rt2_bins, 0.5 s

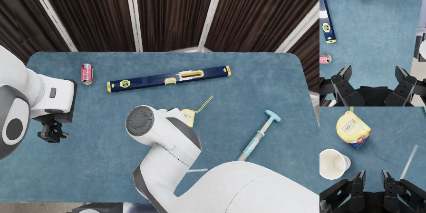R 318 -45 119, 7 -24 -97, -86 -50 6, 33. L 333 254 308, 2 -1 -100, -100 -2 -2, 85. Camera 172 -12 846, 36 1 -93, 2 -100 0

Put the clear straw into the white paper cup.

0 82 115 108 102 109 81 175 128 128 128 128 128 128 0
